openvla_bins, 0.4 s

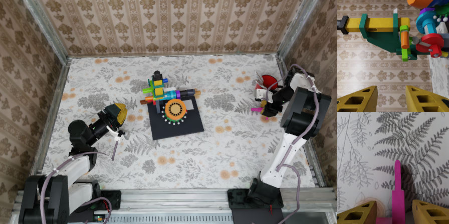R 428 -13 1072, -33 41 85, 20 -85 49, 35. L -168 -11 886, 70 -63 32, 4 49 87, 26. Camera 965, -2 -50 -87

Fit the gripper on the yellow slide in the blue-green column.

128 128 128 128 128 128 93 128 128 128 128 128 128 72
